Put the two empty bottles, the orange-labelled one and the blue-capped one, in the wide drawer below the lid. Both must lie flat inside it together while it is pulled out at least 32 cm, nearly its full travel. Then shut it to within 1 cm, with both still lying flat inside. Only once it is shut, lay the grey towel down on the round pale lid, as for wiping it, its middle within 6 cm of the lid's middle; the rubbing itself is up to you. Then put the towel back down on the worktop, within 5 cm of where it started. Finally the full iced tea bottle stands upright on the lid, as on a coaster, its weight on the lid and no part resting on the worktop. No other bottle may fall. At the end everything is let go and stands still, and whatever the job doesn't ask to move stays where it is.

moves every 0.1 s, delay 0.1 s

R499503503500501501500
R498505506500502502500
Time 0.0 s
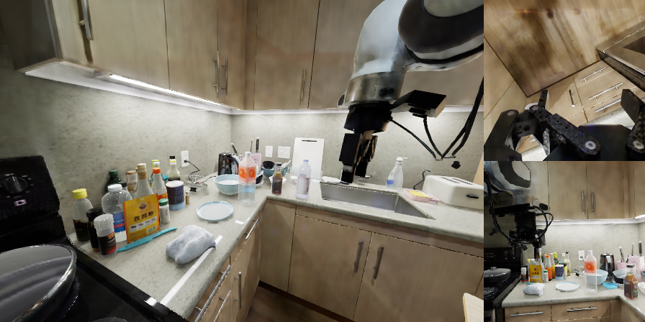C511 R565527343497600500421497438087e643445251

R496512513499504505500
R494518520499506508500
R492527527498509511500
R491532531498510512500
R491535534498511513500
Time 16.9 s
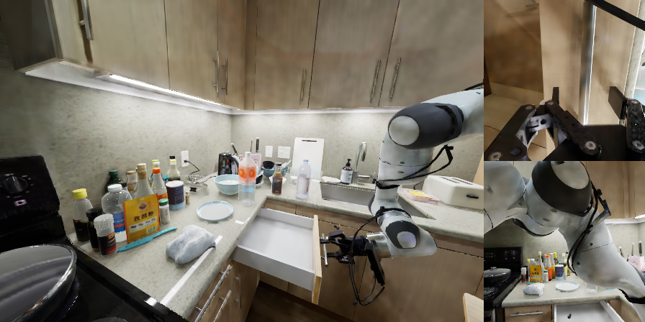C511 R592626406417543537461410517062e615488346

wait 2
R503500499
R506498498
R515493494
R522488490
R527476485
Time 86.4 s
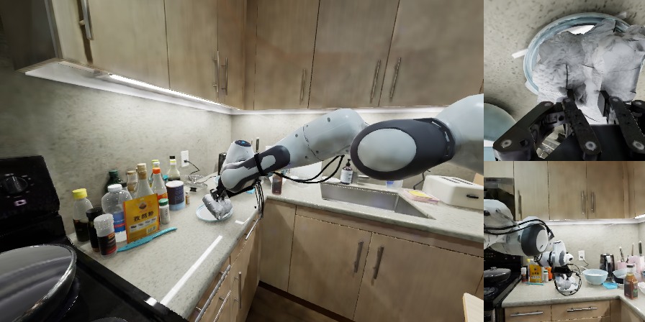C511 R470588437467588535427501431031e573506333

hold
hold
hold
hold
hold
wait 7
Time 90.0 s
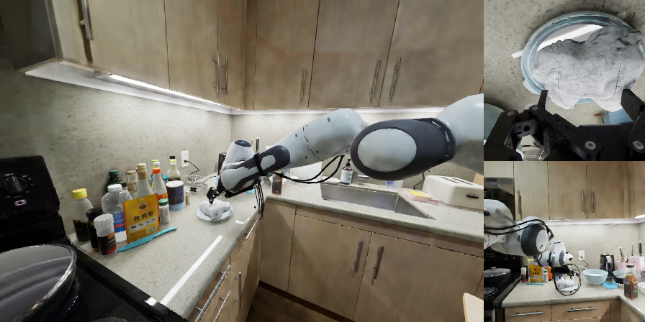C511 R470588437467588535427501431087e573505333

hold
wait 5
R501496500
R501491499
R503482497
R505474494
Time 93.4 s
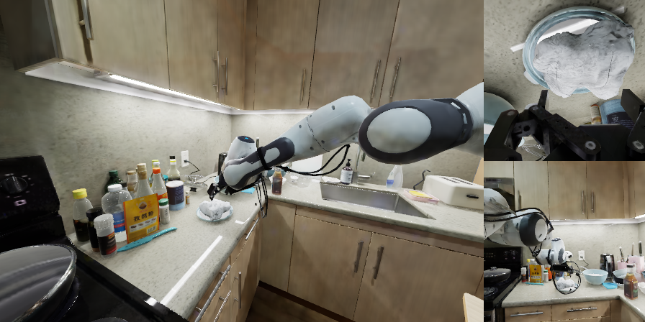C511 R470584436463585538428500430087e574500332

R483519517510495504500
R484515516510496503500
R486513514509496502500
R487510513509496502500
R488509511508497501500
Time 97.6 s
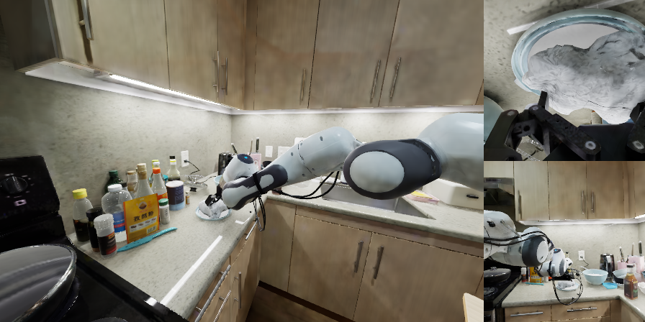C511 R466594440459579545432506427087e572514333

hold
hold
hold
hold
hold
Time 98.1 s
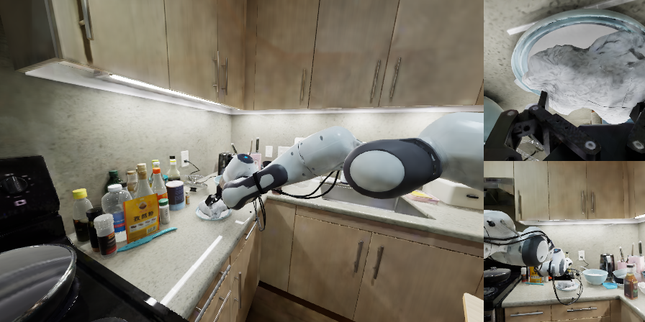C511 R466594440459579545432505427087e572514333

hold
R500500500500500500460
R500500499500500500460
R500500499500500500460
R501501498500500500460
R503504497500500500460
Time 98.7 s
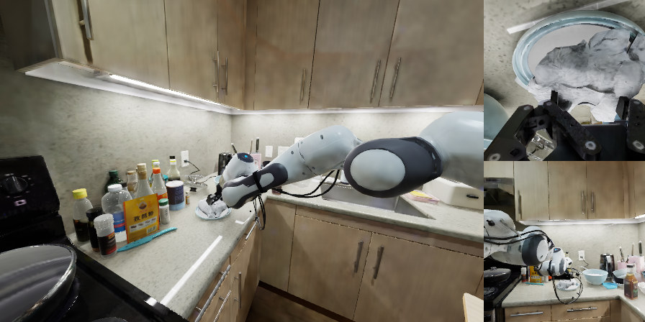C511 R465593441458579545432505427056e572513333

R503504496500500500460
R504506495500500500460
R505509494500500500462
R505507494500500500465
R505505494500500500465
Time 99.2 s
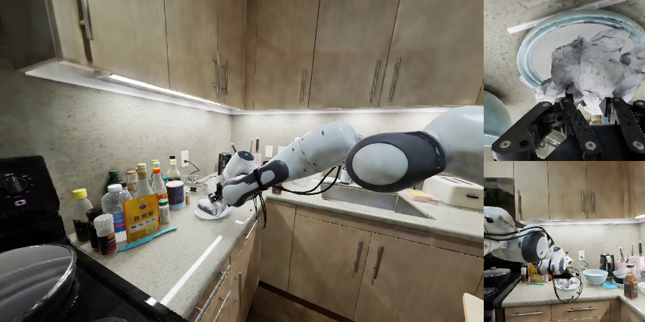C511 R466591440458579545432505427034e572510333

R506493494500500500465
R507482493
R506469488501499500490
R504457484
R500458475501497500490
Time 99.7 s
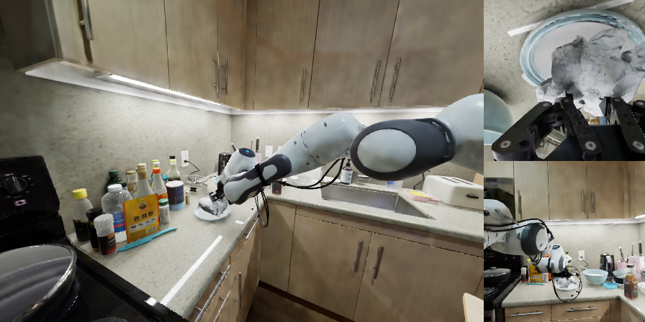C511 R468584436459580544432505427034e574501331

R497464466501495500490
R493477457500494500490
R491488453501493499490
R489493452501492499490
R488495453502492499490
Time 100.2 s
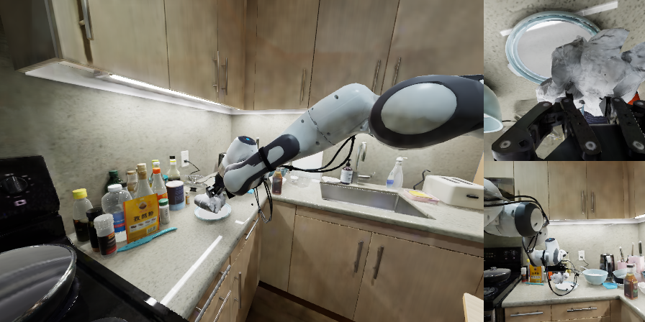C511 R465579420458582538437504422034e575488326

R488494454502493500490
R488492455502493500490
R487491456502493500490
R487491457502493501490
R486492458502494501490
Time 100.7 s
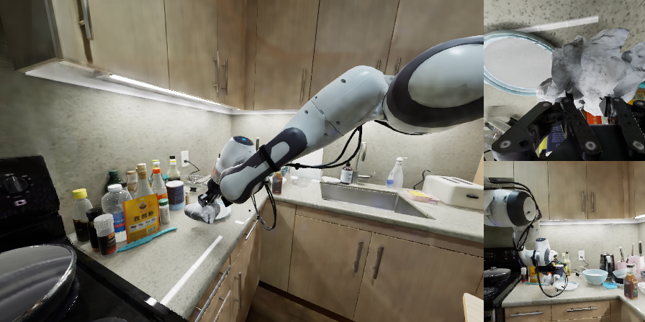C511 R461579404457584533444504417034e574482321

R486494458502494501490
R485496458502494501490
R484497459502494502490
R484500462502495502490
R485502466502496502490
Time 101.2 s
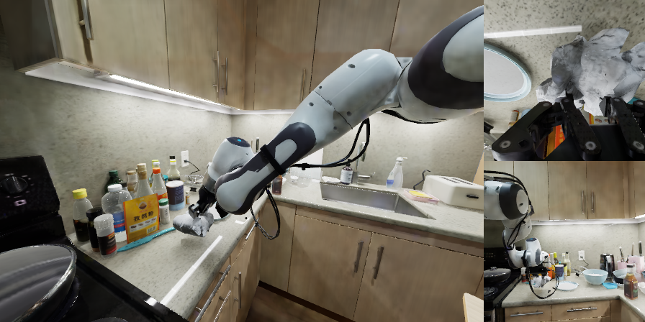C511 R457581386456586528451504413034e573477316

R488499479503497502490
R489503487503498503490
R490506494504499503490
R491507498504499503490
R490508502504499503490
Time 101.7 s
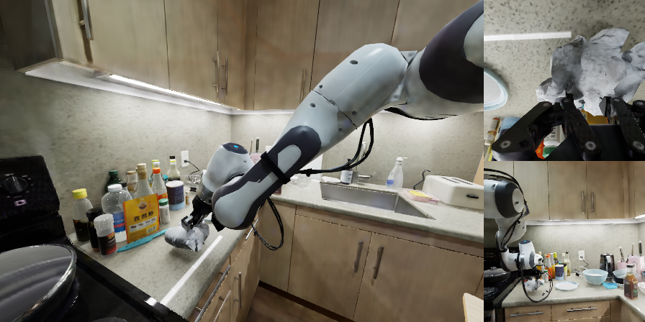C511 R456586376457586526453503412034e572476313

R488508505504499504490
R487508507504500504490
R486508509504500504490
R485507508504500504490
R484506508504499504490
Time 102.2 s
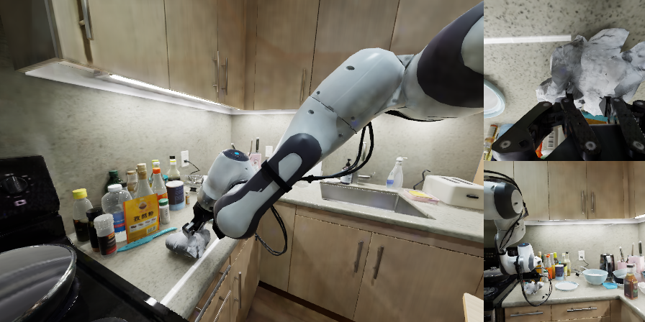C511 R457590375457586526453504412034e570477313

R485508509503499504490
R485508509503499504490
R485507510503499504490
R485505510503499504490
R485504510503499504490
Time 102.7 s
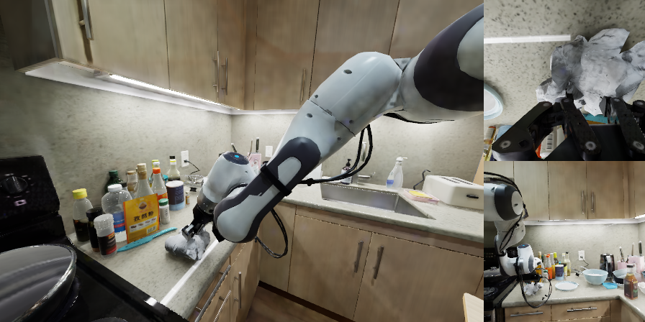C511 R457591375457586526454504411034e570478313

R486504510503500504490
R486503510503500504490
R486503510503500503490
R488502509503500502490
R491501506
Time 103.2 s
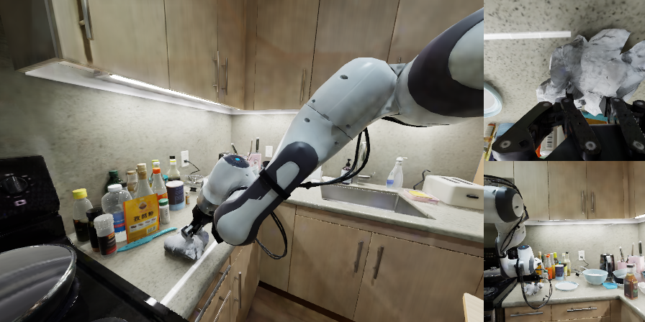C511 R454592377454585528454504411034e569480313

R494501504
R498501502
R500501500
hold
hold
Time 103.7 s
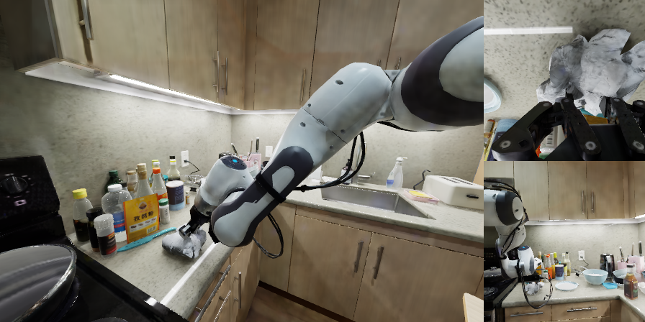C511 R453592378454584529454505412034e568482313

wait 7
R501501499499500500540
R501501499499500500540
R501501499499500500540
R501499499500500500535
R500496500500500500526
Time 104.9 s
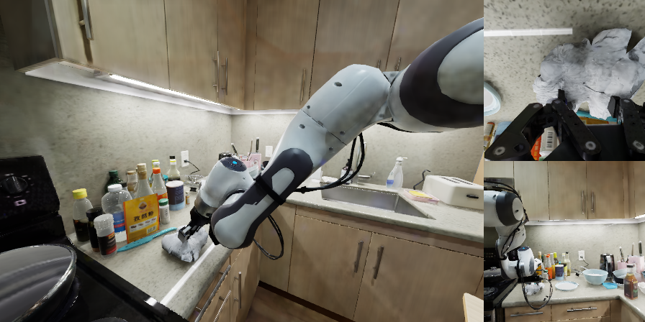C511 R453594377454584528454505411064e567482313

R499493501500500501517
R499492501500500501509
R499492501
R499493501
R500494500
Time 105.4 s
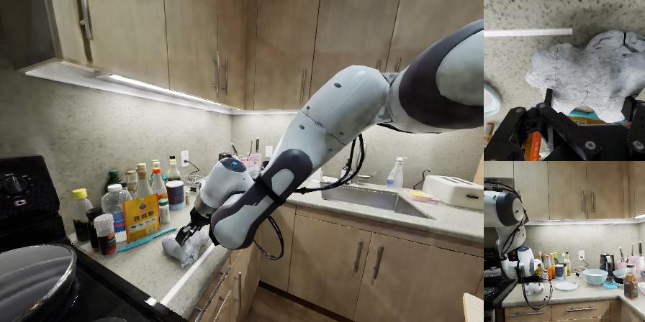C511 R453593377454584529454505411077e567482313

R501495500
R501497499
R502499499
R502501498
R505496496
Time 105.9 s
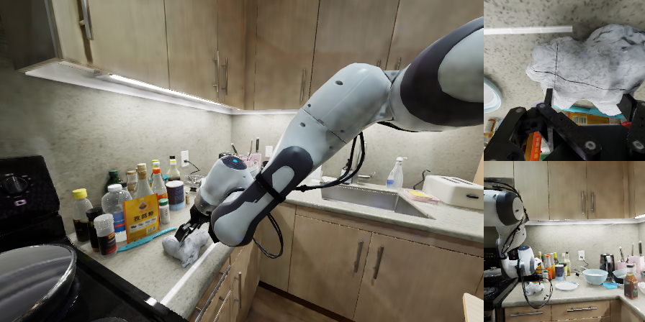C511 R453592378453584529453504412077e568481313

R508491494
R517478496
R525467497501501500500
R536456507502503501500
R544450515503505501500
